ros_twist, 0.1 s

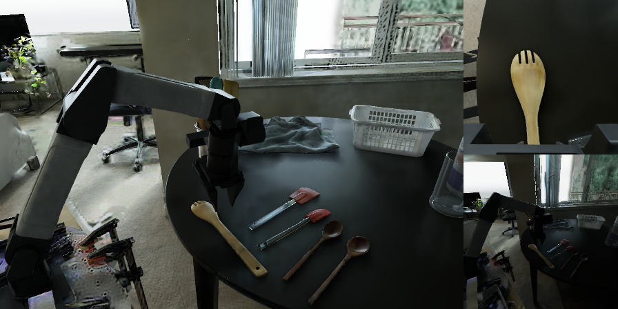R 403 -97 70, 7 27 -96, 97 -24 0, 41. Camera 25 -575 518, 58 68 -46, 76 -65 -2

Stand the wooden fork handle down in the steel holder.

twist: {linear: {x: -0.008, y: 0.004, z: 0.002}, angular: {x: 0.00, y: 0.01, z: 0.08}}
gripper: {position: 0.040}
